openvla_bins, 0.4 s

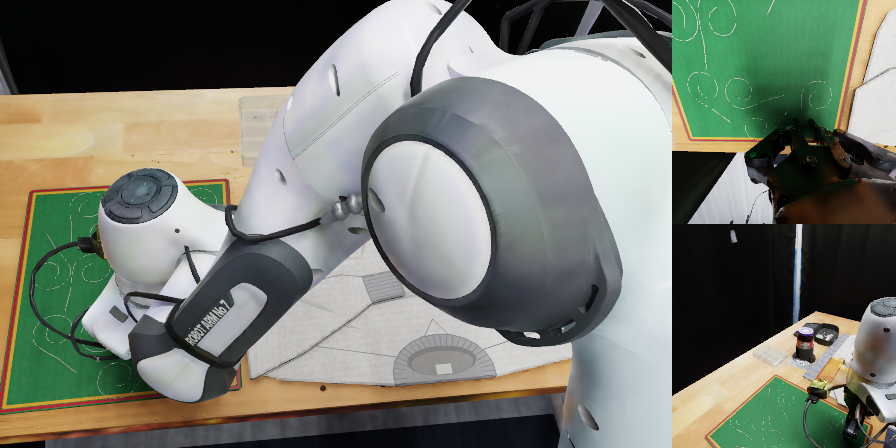R -202 172 886, -7 58 81, 99 -7 14, 20. Camera 856, 8 -58 -81

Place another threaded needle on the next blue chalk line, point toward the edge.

127 133 134 128 128 128 64
